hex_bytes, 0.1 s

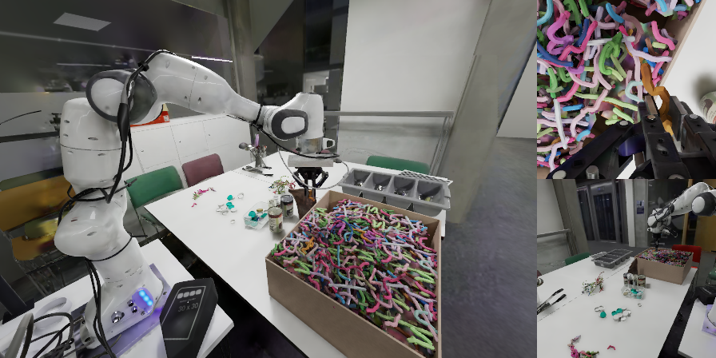R 132 350 614, 3 100 -2, -96 4 27, 15. Camera 641, -3 41 91, 100 7 0

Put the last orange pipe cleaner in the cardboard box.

8856FD883800800800FF7
